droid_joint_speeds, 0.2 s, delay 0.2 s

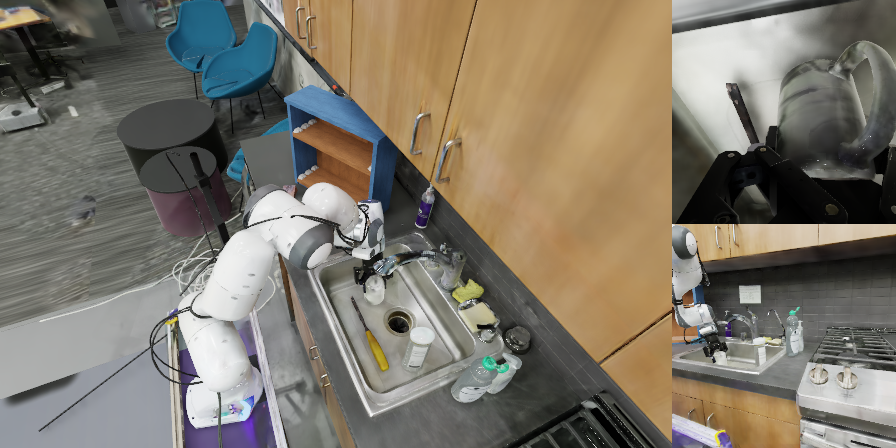R joints 12 32 12 -114 -34 126 148, 159 -522 67, -40 5 -91, -15 -99 1, 71. Camera -446 -138 1160, 64 -25 -73, -36 -93 0

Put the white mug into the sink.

[0.00, 0.00, 0.00, 0.01, 0.00, 0.00, 0.00, 0.64]
